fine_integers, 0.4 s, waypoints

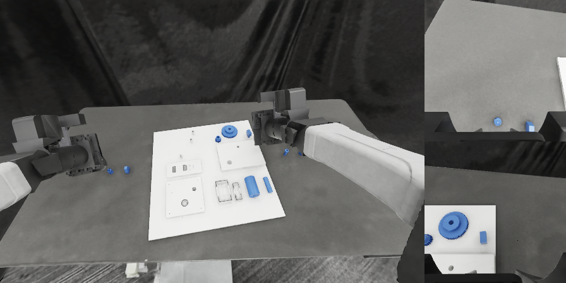R 522 -196 68, 73 8 -68, 10 -99 -1, 53. L 451 327 75, 67 11 -74, 16 -99 0, 38. Camera 157 -11 544, 61 -2 -79, -6 -100 -2
52210,-19562,6826,-28362,-1460,-12307,5255,45100,32663,7527,-28640,-2369,-11183,3763

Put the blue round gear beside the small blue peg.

55248,-14090,7373,-27459,-2607,-13044,5238,45939,32618,9368,-28361,-2350,-11814,3789
